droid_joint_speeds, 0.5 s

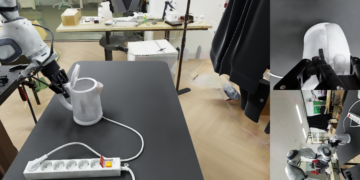R joints 7 31 -6 -156 -6 209 7, 454 16 135, 37 0 -93, 0 100 0, 39. Camera 742 -710 624, 1 84 -55, 100 -2 0

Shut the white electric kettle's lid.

[0.03, -0.51, -0.03, -0.20, 0.02, -0.37, -0.03, 0.48]
